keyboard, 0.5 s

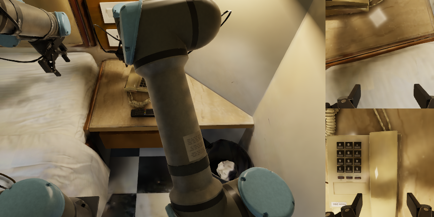R -158 669 853, 2 99 12, -99 0 17, 75. L -455 582 731, 22 97 6, -19 10 -98, 87. Camera 762, -1 76 64, 100 2 0

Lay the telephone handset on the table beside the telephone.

R> f23 e1
